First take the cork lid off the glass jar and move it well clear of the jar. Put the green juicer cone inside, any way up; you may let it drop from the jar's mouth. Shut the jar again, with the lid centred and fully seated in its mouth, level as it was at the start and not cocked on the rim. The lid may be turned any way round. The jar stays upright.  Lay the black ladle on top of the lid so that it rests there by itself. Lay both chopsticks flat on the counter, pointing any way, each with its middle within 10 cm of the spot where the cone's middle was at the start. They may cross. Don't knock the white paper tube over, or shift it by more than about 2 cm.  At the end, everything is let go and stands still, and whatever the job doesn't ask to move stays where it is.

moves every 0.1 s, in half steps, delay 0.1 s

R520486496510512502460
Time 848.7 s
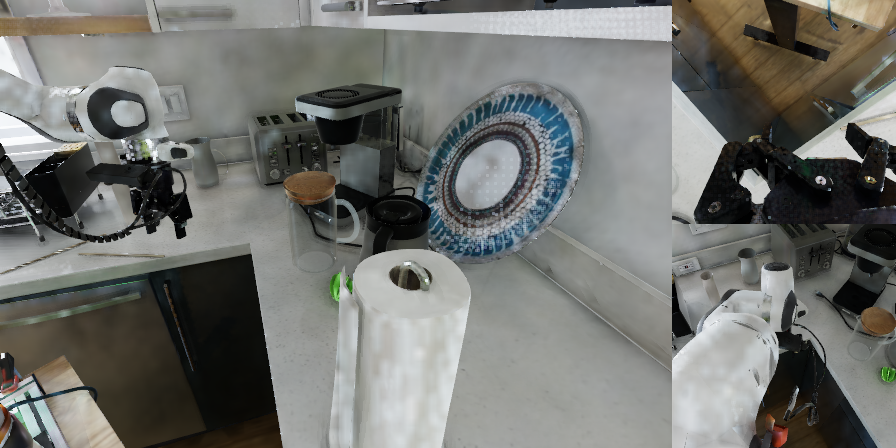C531 R404609415501598482409508540088e368497322

R540472492517524504460
R561460488526536506460
R574454482532542507464
R574454479535542504473
R571456476535542504483
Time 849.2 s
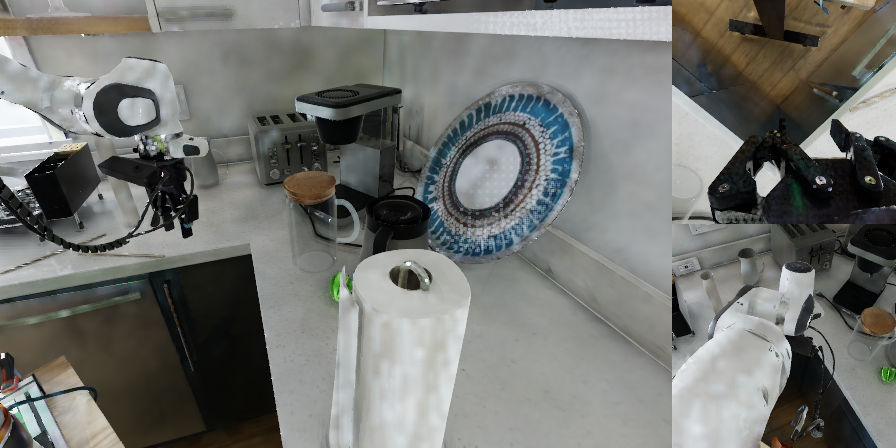C531 R413604415495600493417500555053e367497318

R567458477535542504492
R567458477535542504500
R567460477535542504500
R568460479535542504500
R568460479534542506500
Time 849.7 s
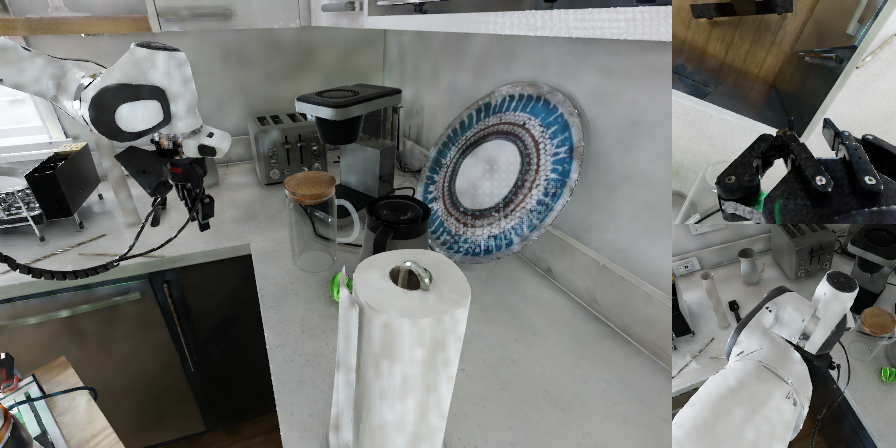C531 R428597412492599515434483574040e364497310

R568460479534542506500
R570460480534542506500
R570460480534542506500
R570462480534544506500
R570462480534544506500
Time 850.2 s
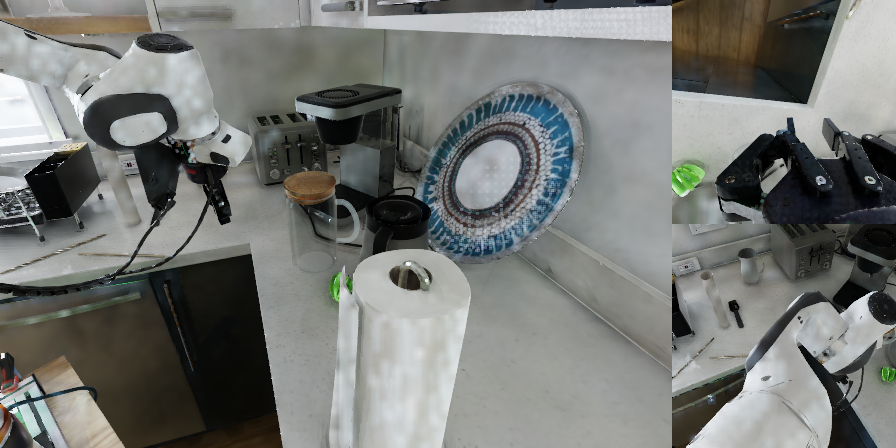C531 R442590409495593537457465583040e362498305

R570462480534544506500
R570460480534544506500
R571460479532544507500
R573460480532544507500
R573460480532544507500
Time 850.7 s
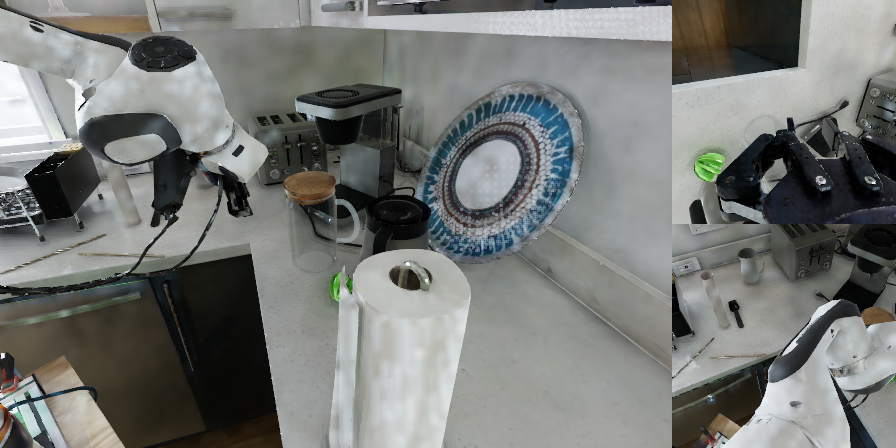C531 R456583407504583555481446582040e362498302

R573460480532544507500
R573460480532544507500
R571462482532544507500
R548472488524532506500
R543476492521528506500
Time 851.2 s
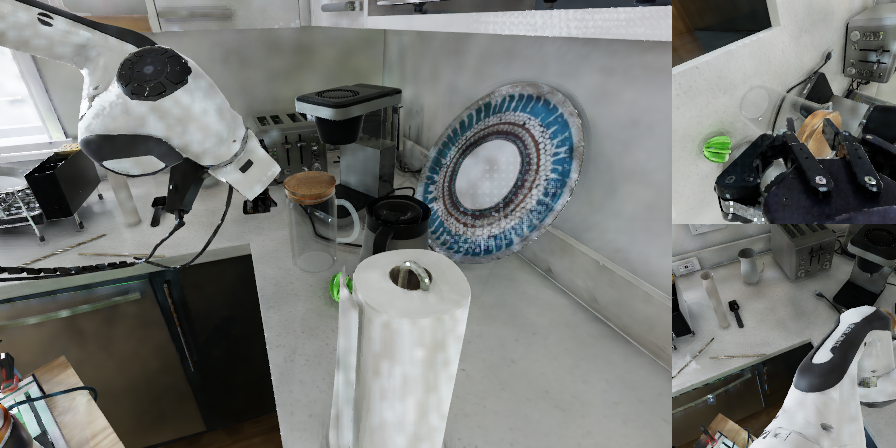C531 R471576403517571568504431572040e363498300

R540478495520526504500
R543478495520526504500
R536482496515520503500
R533488501513516502500
R531492505511514501500
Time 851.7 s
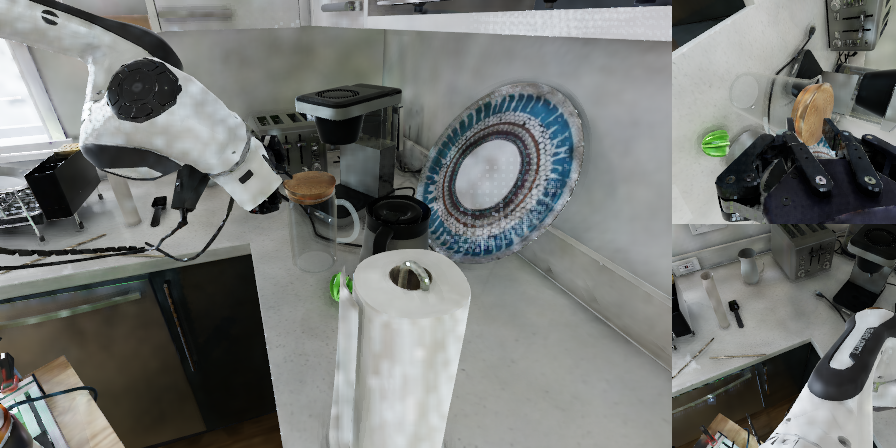C531 R477573401526564572517423562040e364499299

R532494507508512501500
R533496508507510499500
R535494510507510499500
R536494511506510498500
R535494510506508498500
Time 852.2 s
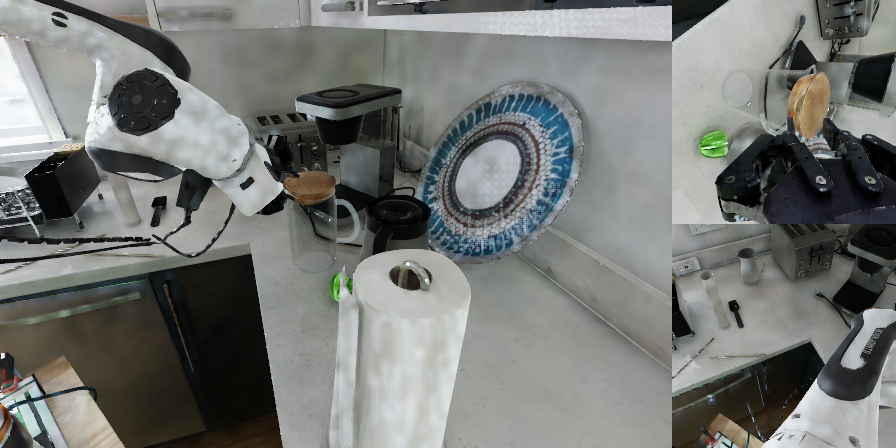C531 R480572402529561574523421556040e366498300

R528494508505506496500
R524496506
R520496504
R517494504
R515494503
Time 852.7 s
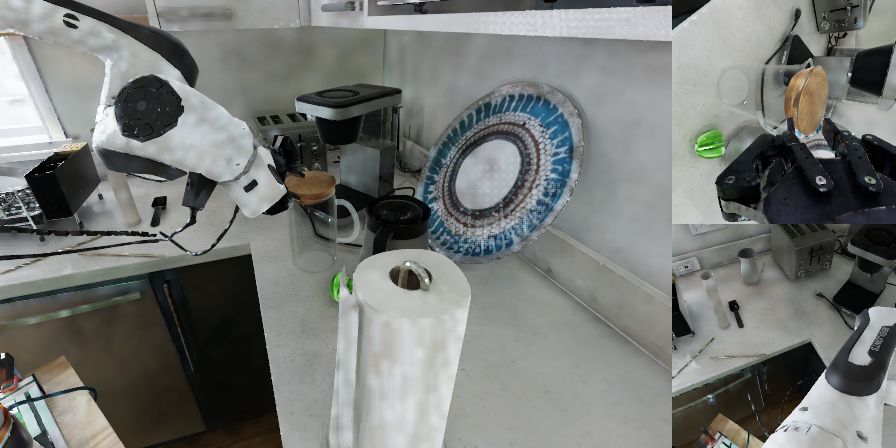C531 R482572403531559574524420554040e368498301

R515494503
R513496502
R508498504
R504500502
hold
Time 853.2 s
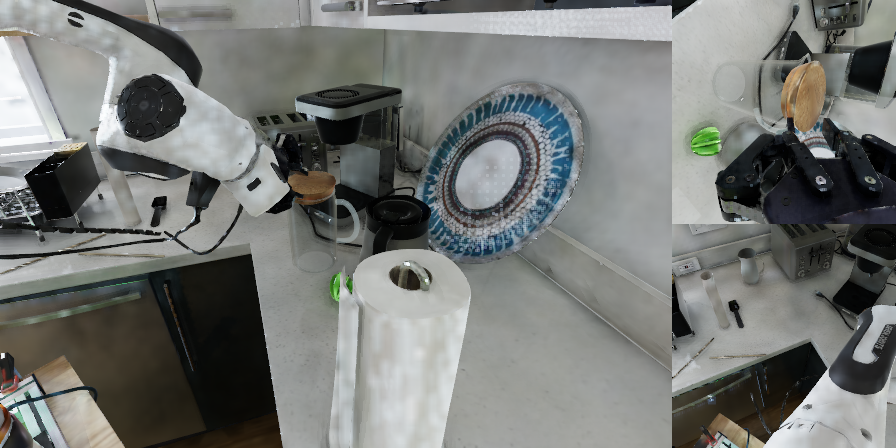C531 R484572403533559574523419554040e369498302

hold
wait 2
R490512506
R482520513
R477530517
R478532514
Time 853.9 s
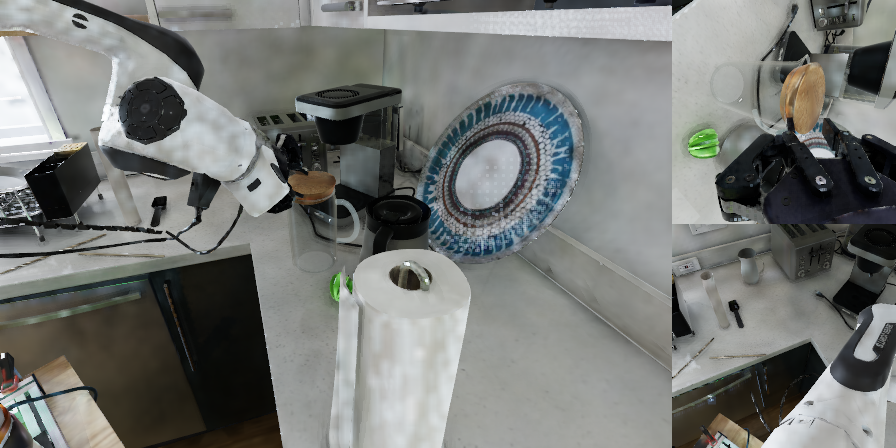C531 R484572404533558575523418553040e369498302

R483530511
R491526508
R495522507
R499520508
R501516510
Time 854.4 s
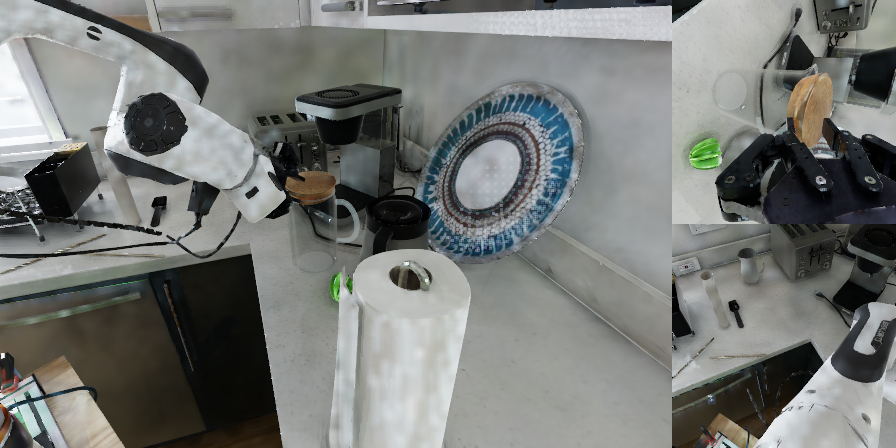C531 R482577407533558574523419553040e371498304

R503514513
R503508510
R505504506
R504502502
hold
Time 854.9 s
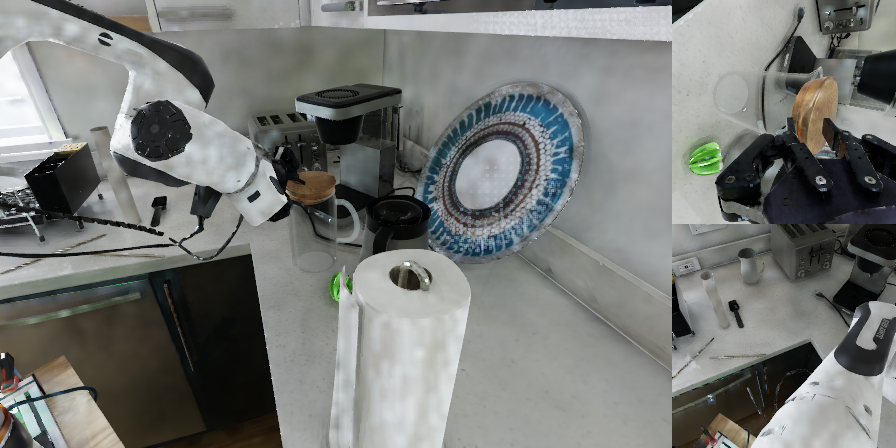C531 R482579409533559574523419554040e373498306

hold
hold
hold
R500500500500500500463
R500500500500500500463
R500500500500500500465
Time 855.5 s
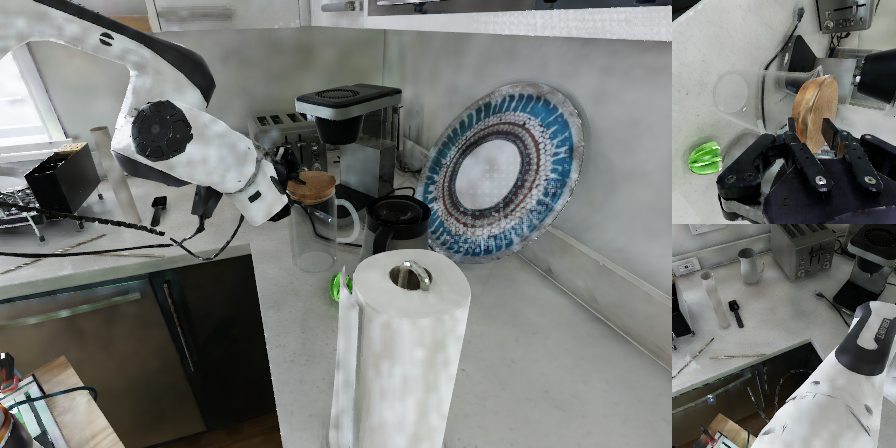C531 R482579409533559574523419554033e373498306

R500500500500500500475
R500502500498500501482
R500500500498500501482
R500500500498500501482
hold
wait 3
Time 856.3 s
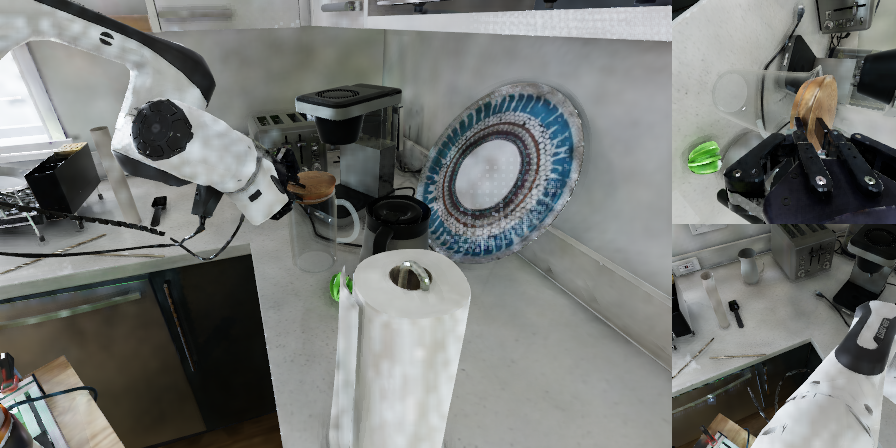C531 R482579409533559574523419554022e373498306

R500470500
R500440500
R495428473
R489424447506498500490
R481442437507496502490
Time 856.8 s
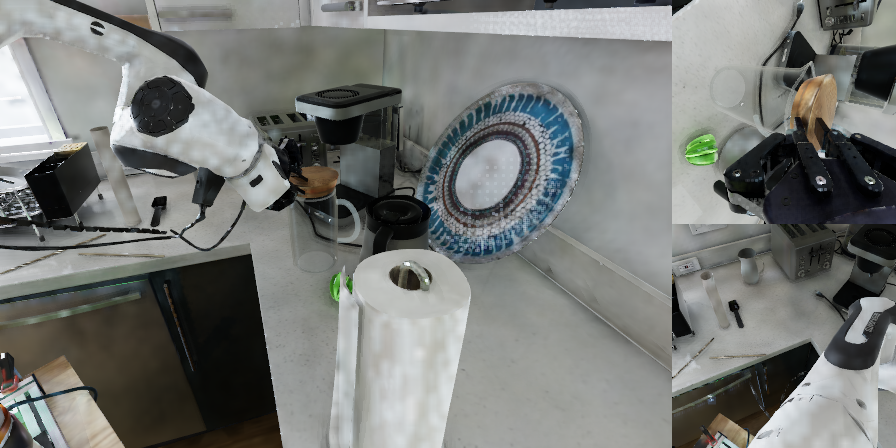C531 R484574408534561572523421556021e371498305

R472458421507494502490
R462472412505494503490
R458480404505494503490
R459486427505494503490
R458488426505492503490
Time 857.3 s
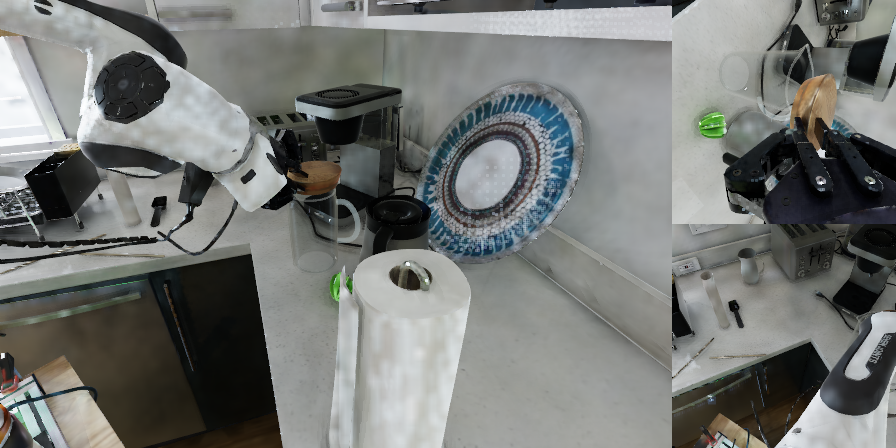C531 R485567394534560573523420555021e363499297

R457492421505492503490
R459494409505492503490
R462494430505492503490
R460502429504492502490
R459512427506492500490
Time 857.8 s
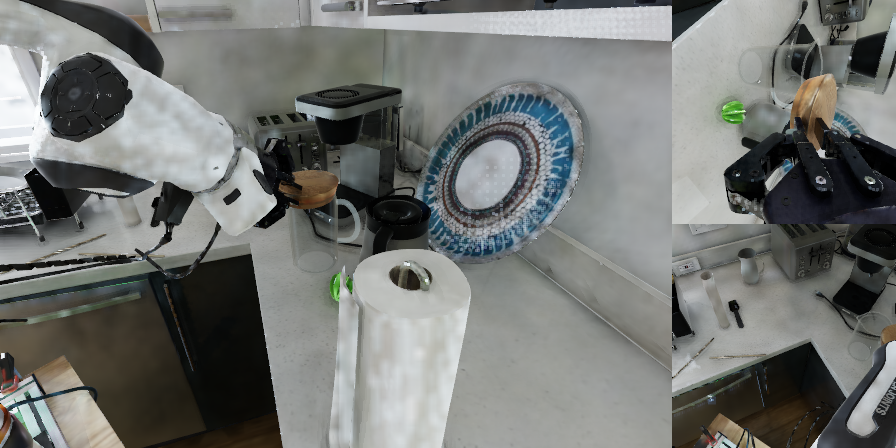C531 R483566380533560573524420555021e356502291

R458522417504490499490
R458540420504490499490
R459554427506488498490
R460564437506488498490
R461574451506488498490
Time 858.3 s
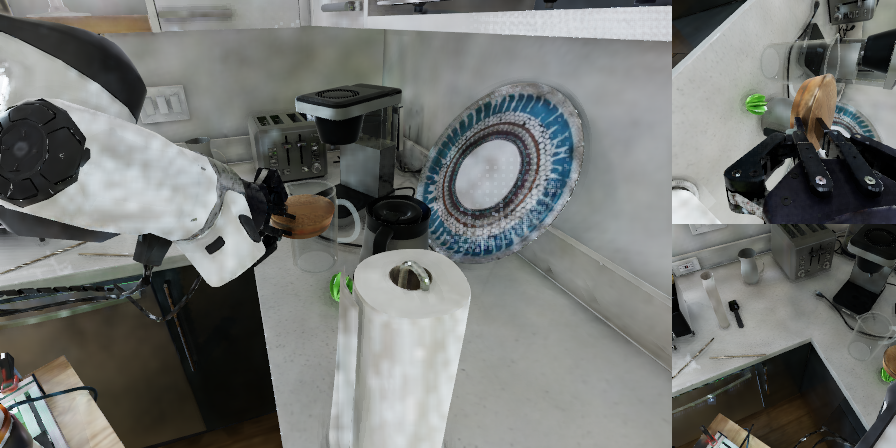C531 R481573365532560573524420555021e351504286

R465580464506488498490
R465582474506488498490
R472556492507490496490
R479558497507492496490
R484566500506494495490
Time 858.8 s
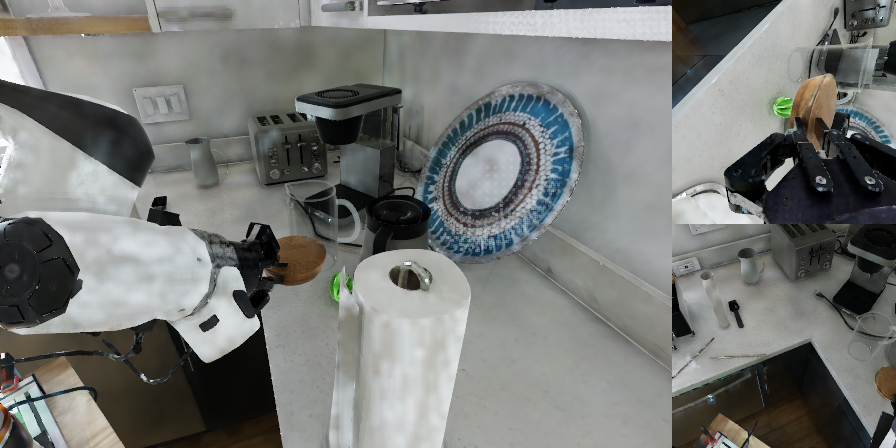C531 R477588356528560574523420556021e353505283

R487582498506494495490
R489564499505496496490
R490568498503496495490
R493570498503496495490
R492576496503496495490e556492510
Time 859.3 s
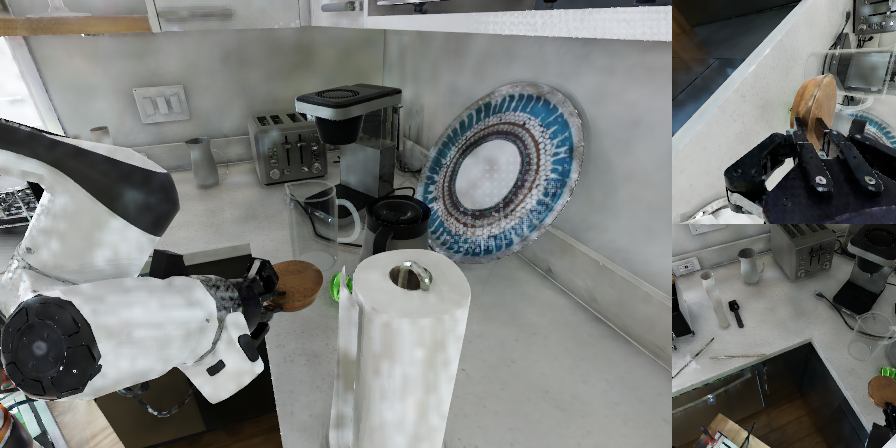C531 R476601355527560576522420556021e360504283

R490580498503496495490e561490516
R493572498502496496490
R493562501502496496490
R497544503503496495490
R500532506505496496490
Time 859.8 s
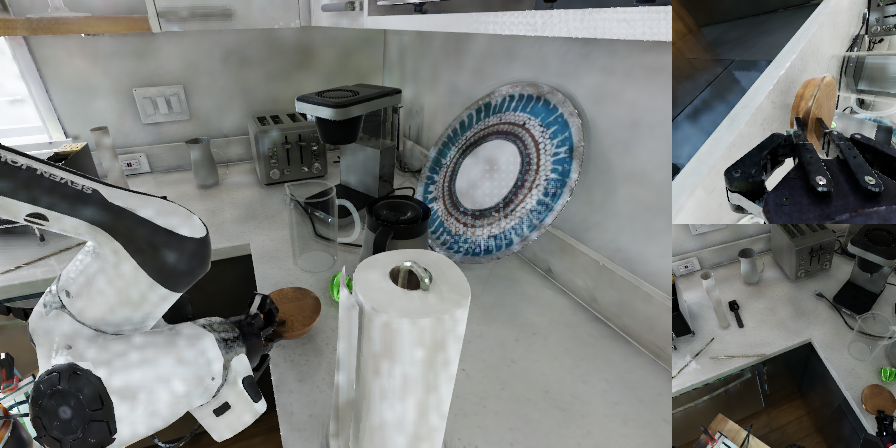C531 R474616353526560576521420556021e370502286

R504520507506498495490
R505514509506498495490
R503510510508498494490
R502508512509496495490
R502508512509496495490
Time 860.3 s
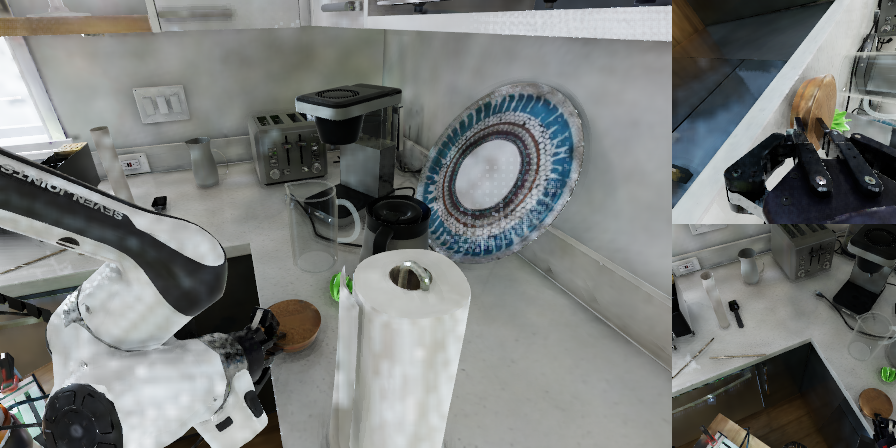C531 R474622352526561575521421557021e375501289

R505508512507498496490
R505504512506498495490
R502500512506498495490
R501498510506498495490
R499498508506498498490
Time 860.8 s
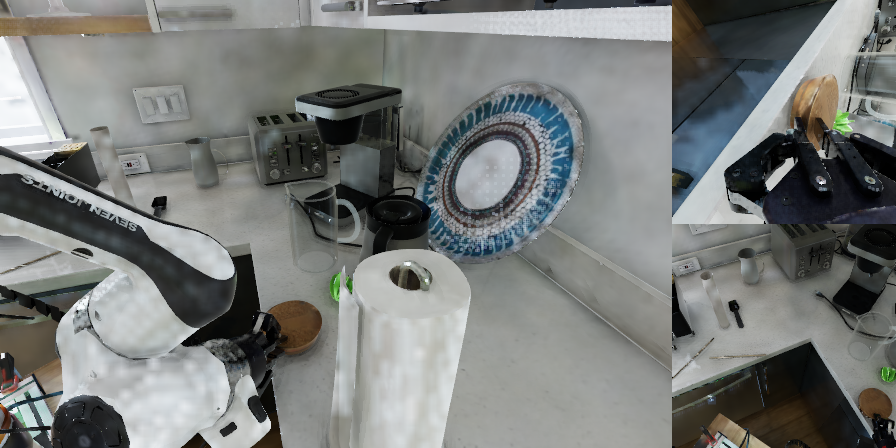C531 R475624352526560576520420557020e378501291

R499498508506498498490
R499498508505498496490
R499498508505498496490
R498498507
R497498505
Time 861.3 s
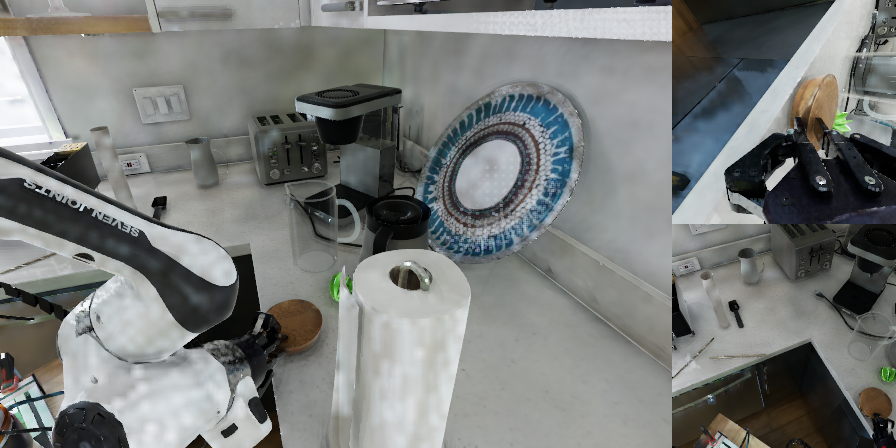C531 R475624353526559577519419555020e379501292

R498498504
R497498503
R498498501
hold
hold
R499496498500500500540
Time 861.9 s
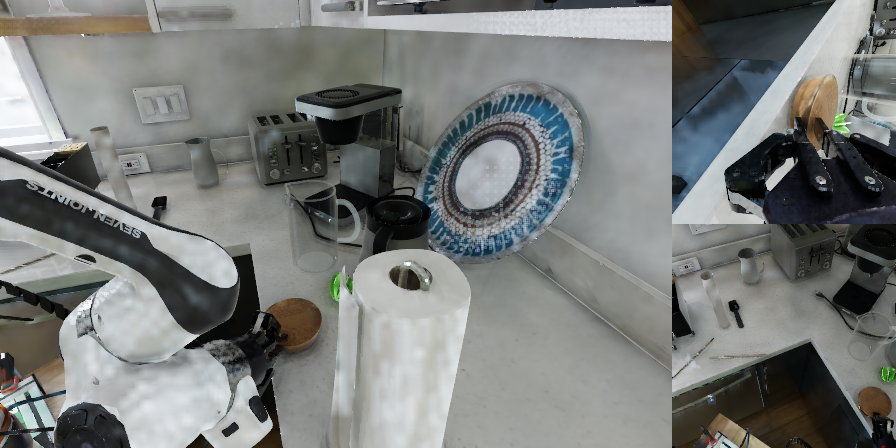C531 R475624354526558577518419555020e379501292

R499494496500500500540
R491468477499498498540
R482440457496496498540
R485418473487490490540
R490404501477486483540
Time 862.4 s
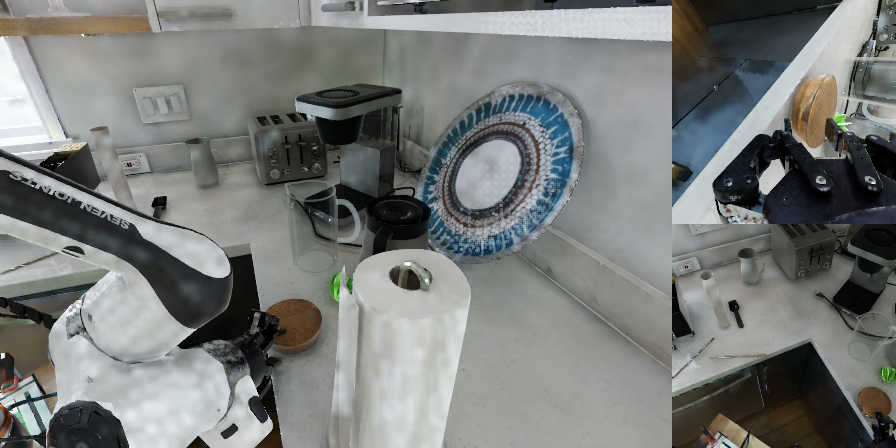C531 R474621350524561576516420558051e375501290

R497408534469482476533
R503422550462480474524
R512444558458480475515
R524462559455480475506
R539482559455480475500
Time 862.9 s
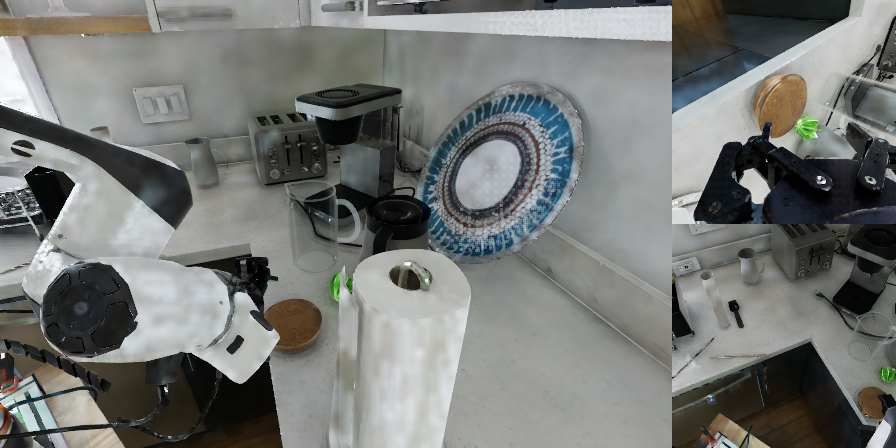C531 R474606358522570568494431573088e363501289

R554494557455480475500
R564514556452480475500
R570526558452480475500
R575534560452478475500
R579538562452478475500
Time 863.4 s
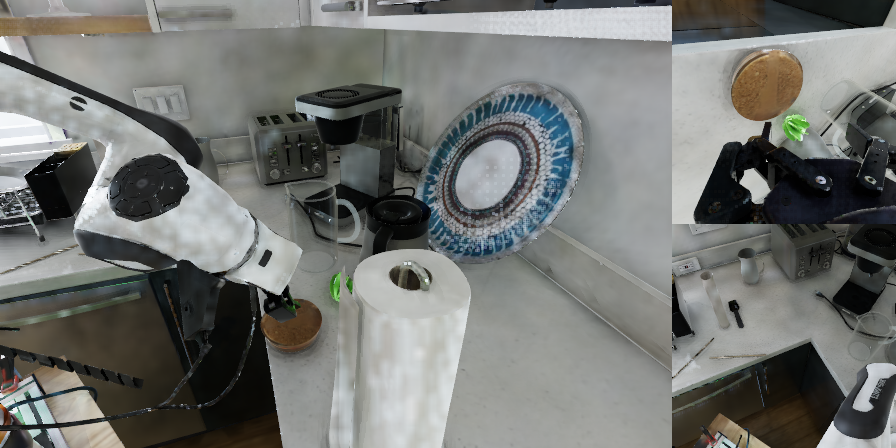C531 R480605370524581553471454584088e369499299

R580538560454478474500
R582538562454478474500
R581538565455478472500
R581536565457478471500
R575550554468486478500
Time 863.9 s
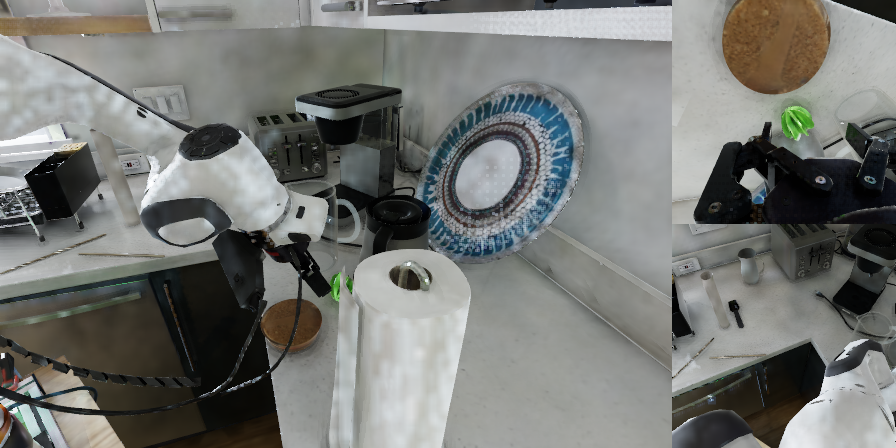C531 R491611380531589533450485585088e381498316

R565560542480492486500
R556562529488498492500
R548554522494500492500
R541544520498500494500
R532534520
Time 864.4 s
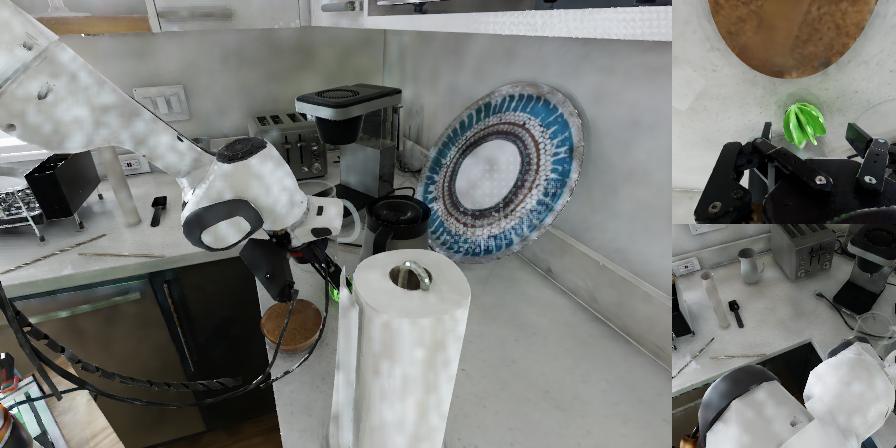C531 R499621386535591524445498584088e390501329

R528526518
R524522516
R523518515
R520518514
R520518514
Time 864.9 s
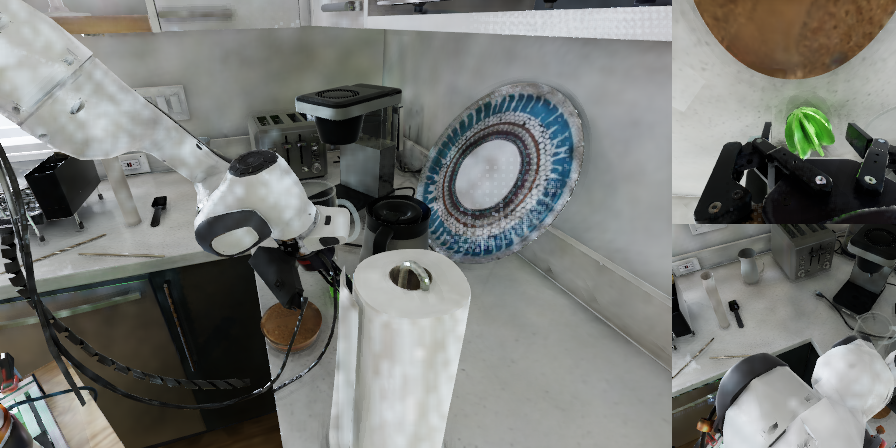C531 R502626388535591524445499584088e395504334

R520516514
R518512511
R515506511
R513502510
R511500509
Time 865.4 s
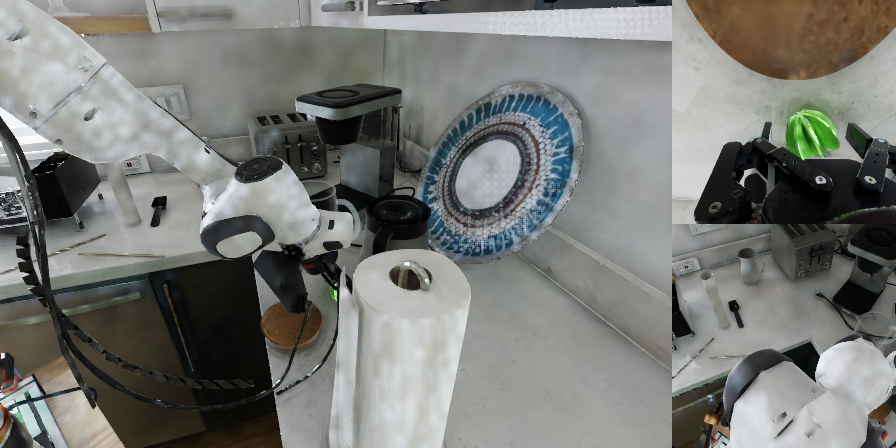C531 R503628388535591524445499584088e397505336

R511500509
R509500508
R508502506
R507502505
R504502502
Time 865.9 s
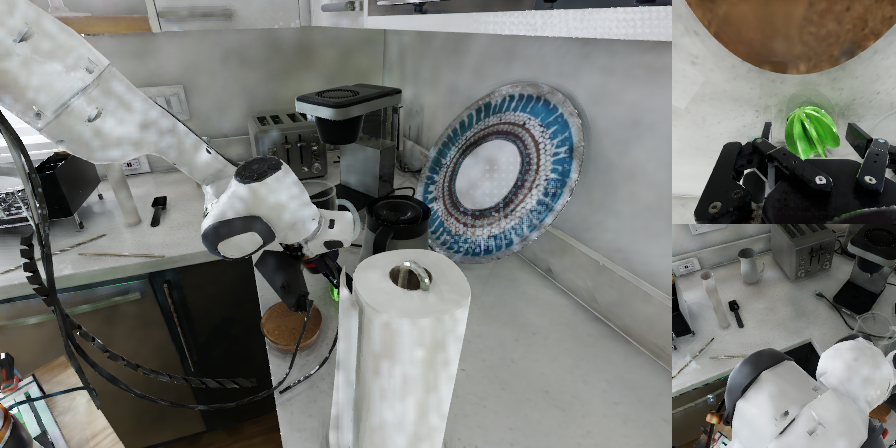C531 R504628389536590524445499584088e397505336

hold
hold
hold
hold
R498498501500500500460
R497498500500500500460
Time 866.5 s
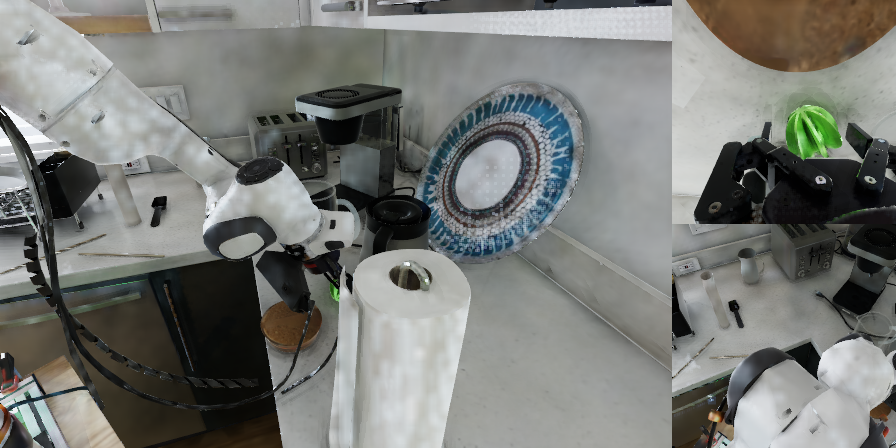C531 R505629389537590524445500584087e398506336

R497498500500500500460
R497498500500500500460
R497498500500500500460
R497498500500500500460
R497498500500500500460
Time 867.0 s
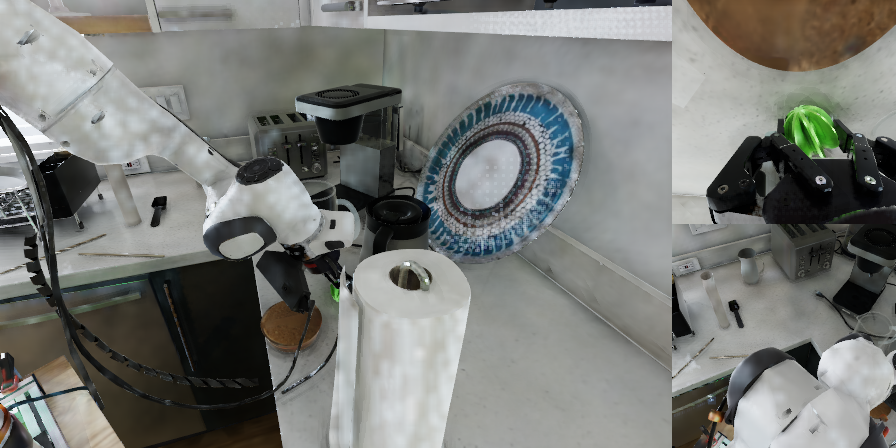C531 R505628389537590524445500584061e398505336

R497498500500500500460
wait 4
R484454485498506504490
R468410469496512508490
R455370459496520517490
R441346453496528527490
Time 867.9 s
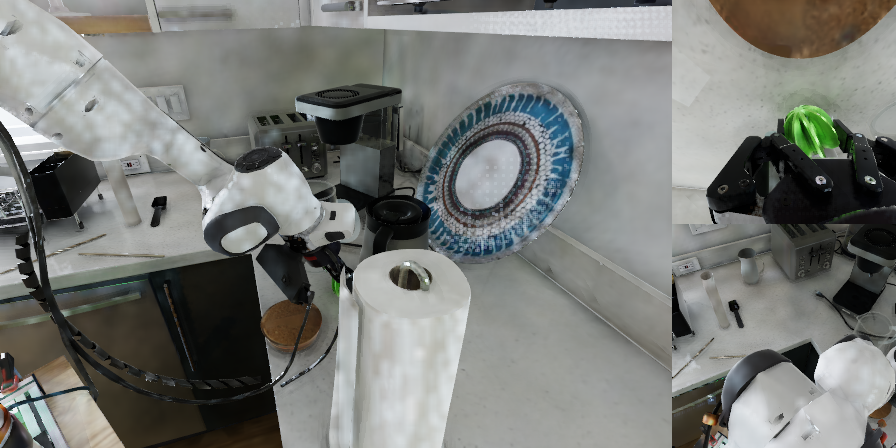C531 R505622388537590521447502585061e395504333

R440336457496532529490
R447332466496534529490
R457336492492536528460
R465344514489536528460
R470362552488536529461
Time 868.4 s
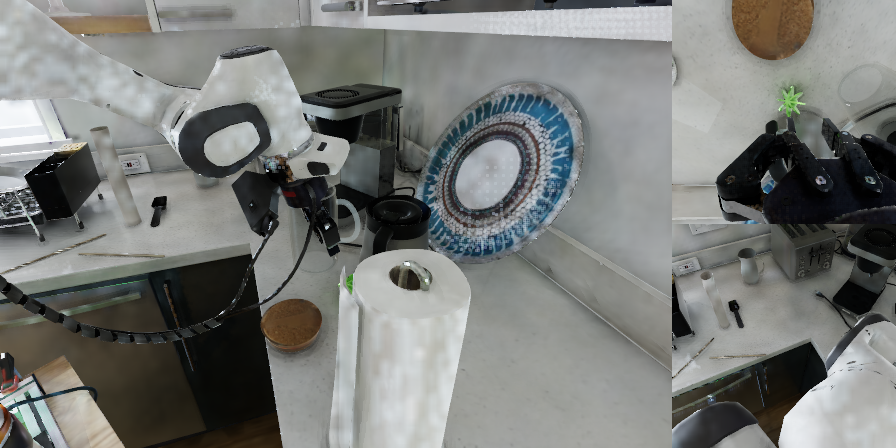C531 R496592384525596515462495593036e381498317

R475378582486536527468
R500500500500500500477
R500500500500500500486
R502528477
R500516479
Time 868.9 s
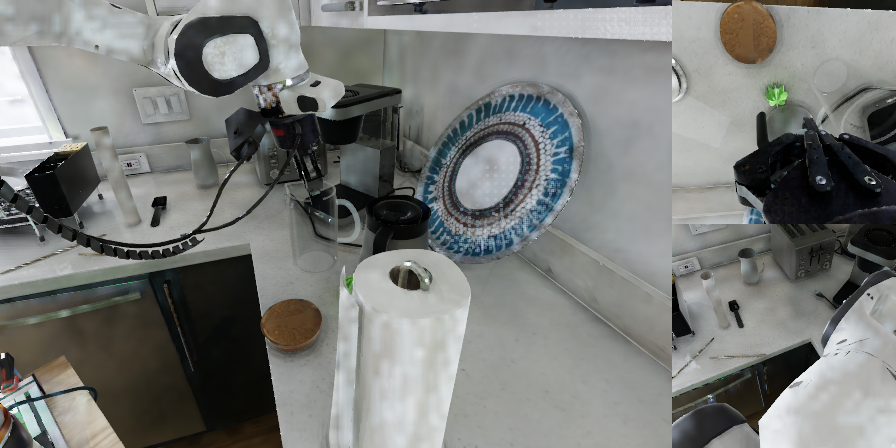C531 R492576390518598511472494596000e380498317

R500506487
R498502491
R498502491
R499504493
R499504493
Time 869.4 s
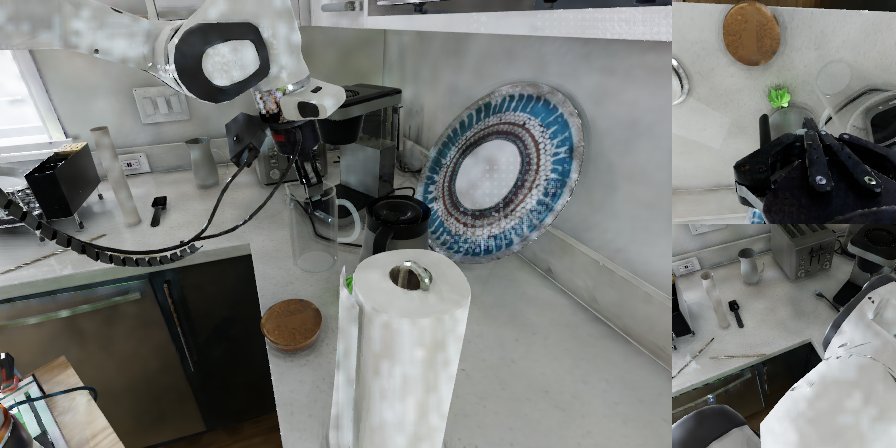C531 R492577389518598511472494596000e380498317

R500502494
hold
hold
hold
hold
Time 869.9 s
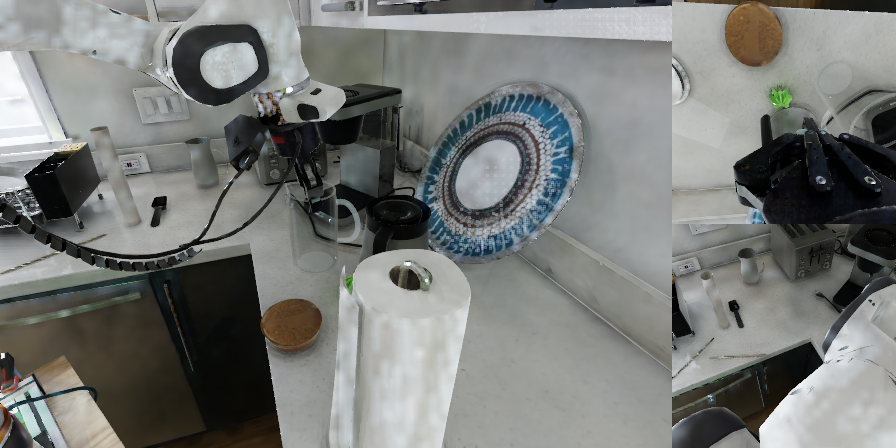C531 R492578388518598511472494596000e380498316

hold
R511522485499498498540
R521544466499496496540
R529562451499494496540
R535580457496494495540
R535590473496494495540
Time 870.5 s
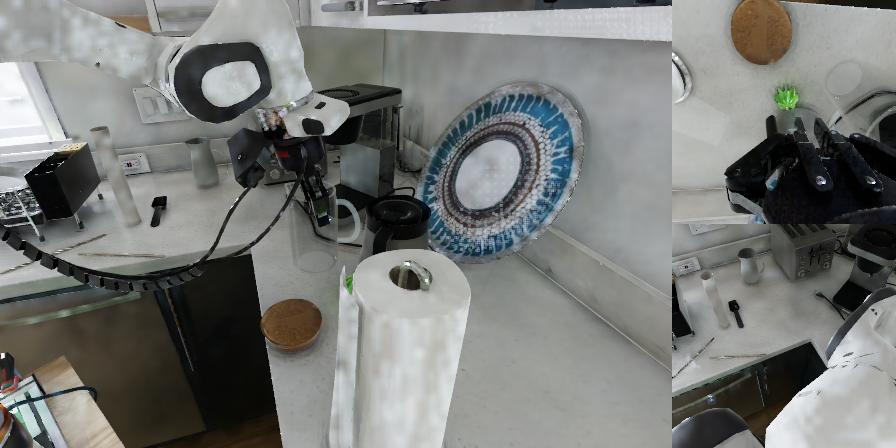C531 R495583384520597512470495595024e380498316

R536596490496494495540
R535600507496494495540
R536602517496494495540
R535600523496492495533
R536598527496494495524
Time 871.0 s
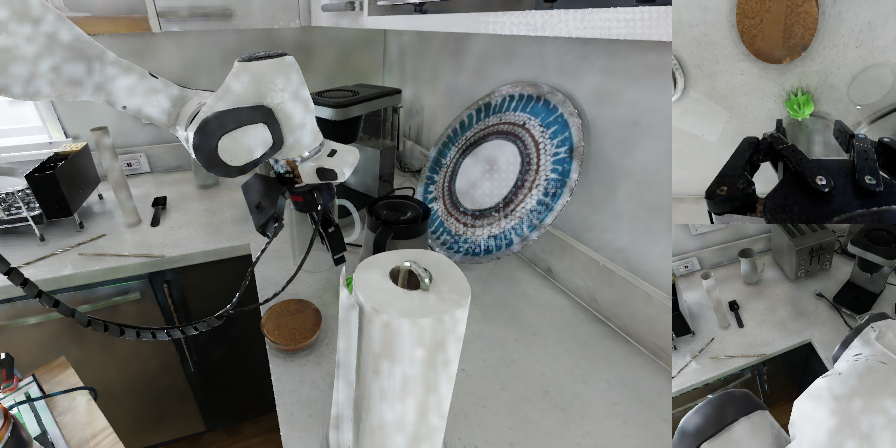C531 R499600382523597511465497594068e385499321

R536596530498494494515
R530580529496496495506
R528578526
R527572522
R527566519
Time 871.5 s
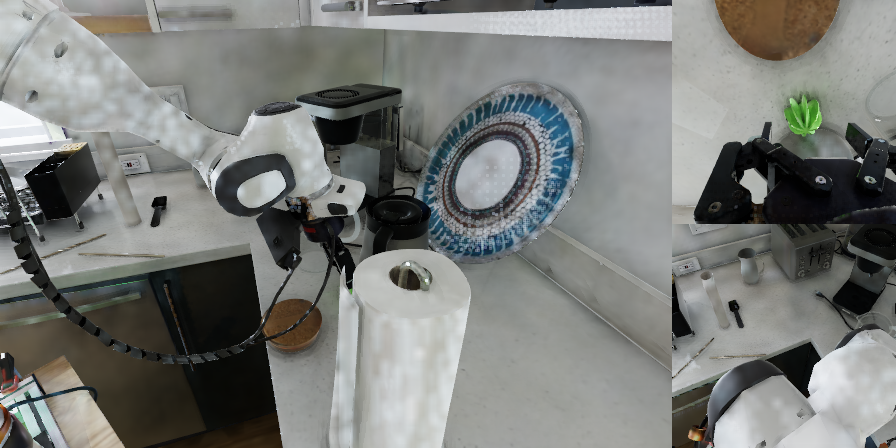C531 R504616385526596510463500593088e392502331

R523548517
R523540517
R523534517
R523532517
R523530517
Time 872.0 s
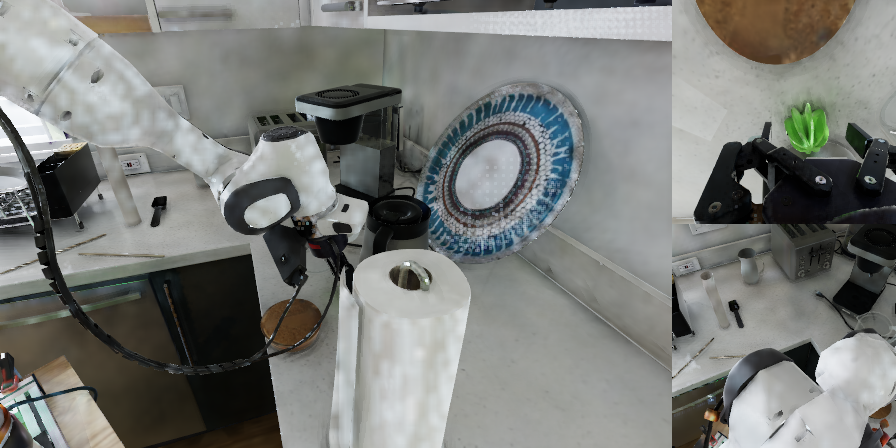C531 R505624386526596510462500593088e396505336

R523528515
R523526515
R523526515
R520526514
R520522514
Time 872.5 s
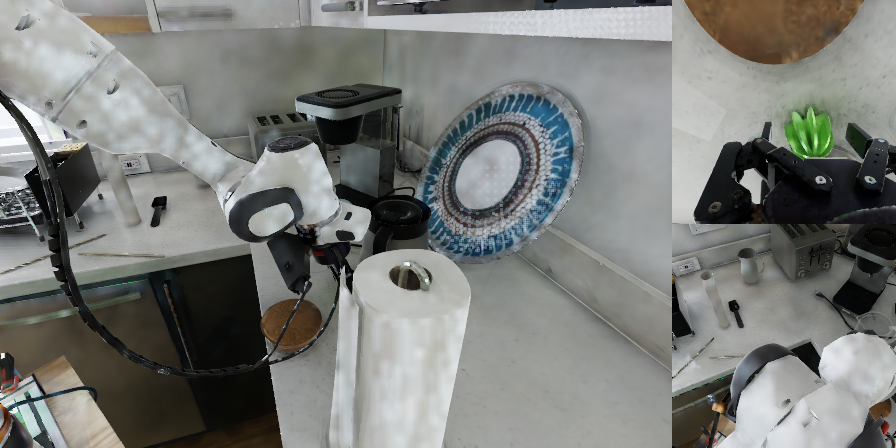C531 R506628386526596510462501593088e398506339

R517516514
R517512514
R516508513
R516506513
R513506512
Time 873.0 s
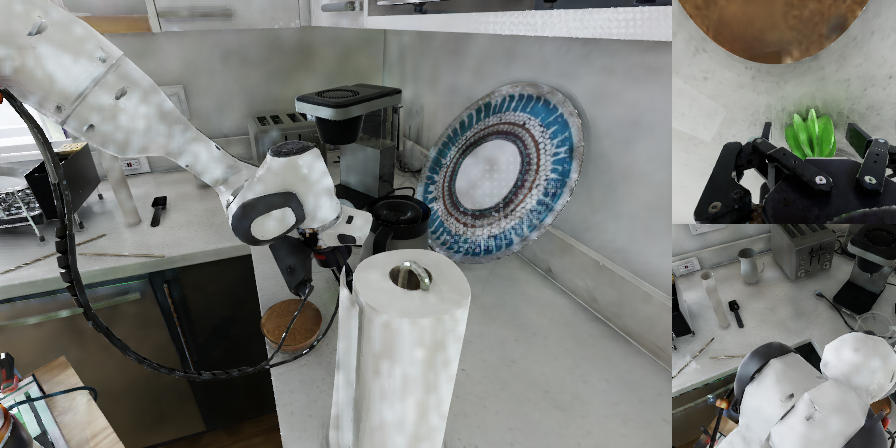C531 R507630386526596510462501593088e399507340

R513506512
R512508511
R509506508
R505504503
hold
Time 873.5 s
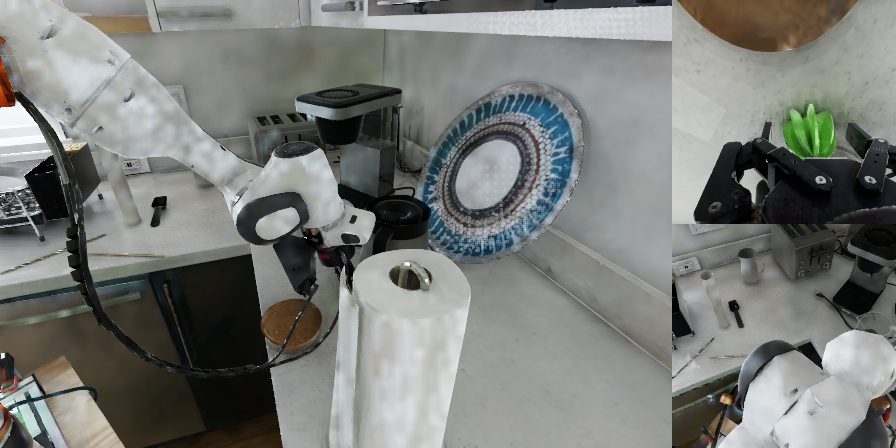C531 R509631388526596510462501593088e401508341

hold
R496498498
R493498498
R493498498
R493498498
R493498498
R494496500
R496496498
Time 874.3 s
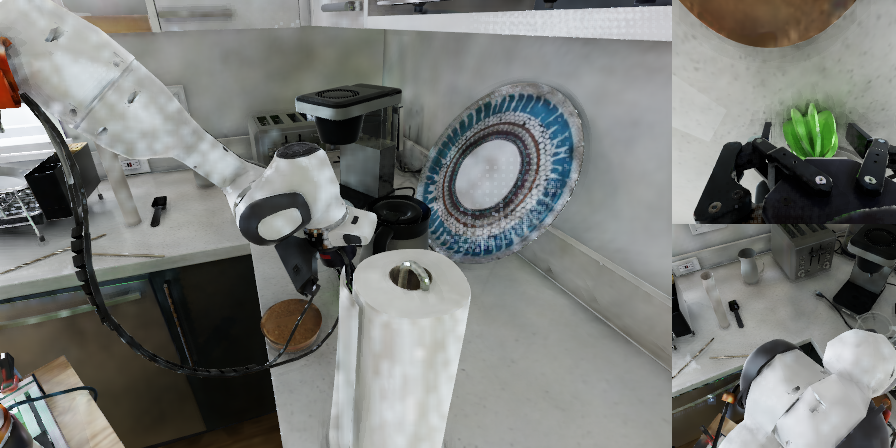C531 R509631388526596510462501593088e401509342

R496496498
R497496500
R497496500
R497498500
hold
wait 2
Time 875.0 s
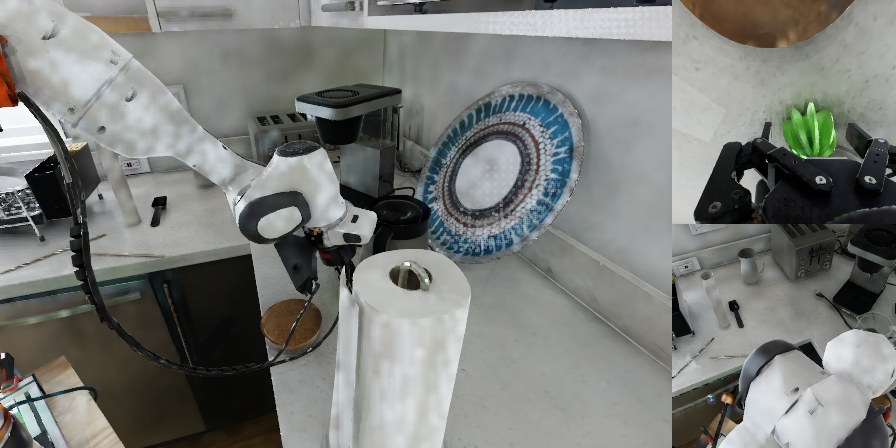C531 R509630388526596510462501593088e401509341

hold
R499502498500500500460
R499502498500500500460
R499502498500500500460
R499500498500500500460
R499500498500500500460
